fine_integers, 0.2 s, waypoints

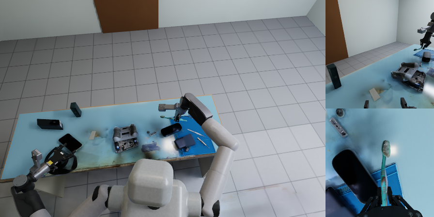R 550 -82 84, 11 17 -98, 99 -6 11, 12. L 255 528 157, 83 -48 -27, -50 -87 1, 70. Camera -99 -23 1244, 53 2 -85, 8 -100 2
54981,-8242,8387,-22302,-21286,-3103,1201,25503,52819,15707,22041,-5747,16639,7040

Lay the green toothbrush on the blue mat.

55255,-13736,7069,-23980,-18940,-2630,0,25503,52819,15707,22041,-5747,16639,7040
